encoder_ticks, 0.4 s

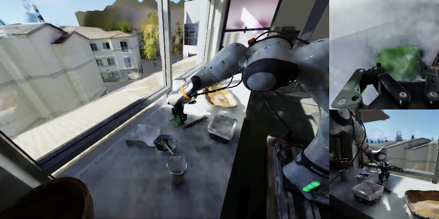R joints 17 48 -27 -94 28 136 -96, 675 -76 9, -1 0 -100, -96 29 1, 67. Camera 322 564 615, 50 -66 -56, -82 -57 -6
2240,2594,1739,983,2367,3594,956,67

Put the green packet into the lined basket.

2311,2470,1664,883,2344,3558,1087,27
